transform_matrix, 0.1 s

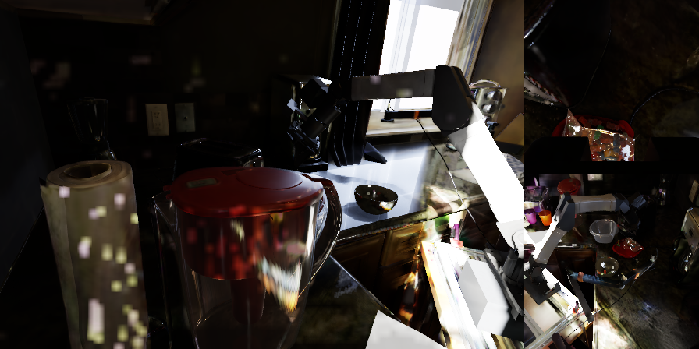R 513 -194 126, 61 2 -79, 15 -99 9, 14. Camera 341 606 398, 32 -88 -36, -93 -35 4
matrix: 0.781 0.145 0.608 0.513 0.170 -0.985 0.018 -0.194 0.601 0.089 -0.794 0.126; gripper: 0.014

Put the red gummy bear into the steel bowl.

matrix: 0.809 0.098 0.579 0.493 0.100 -0.995 0.027 -0.158 0.579 0.036 -0.815 0.114; gripper: 0.015
